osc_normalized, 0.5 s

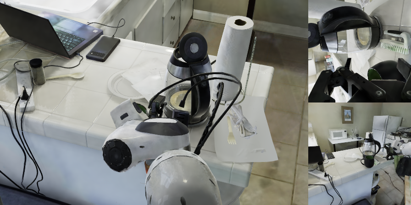R 404 -1 161, 78 -42 -46, -40 24 -89, 88. Camera -490 173 967, 76 -13 -64, -17 -99 0

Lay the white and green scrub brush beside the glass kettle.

[-0.002, 0.002, 0.002, 0.000, 0.000, 0.000, -1.00]
